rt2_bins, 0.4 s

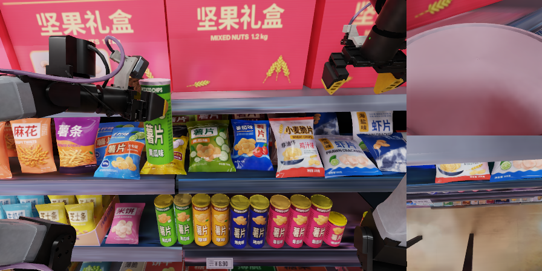R 270 -330 318, 47 -2 -88, -3 -100 0, 93. L 272 131 292, 70 -66 -27, -68 -73 1, 68. Camera -238 -4 427, 92 4 -40, 3 -100 -3

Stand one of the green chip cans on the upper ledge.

0 128 128 128 128 128 128 0 129 80 203 125 122 137 85
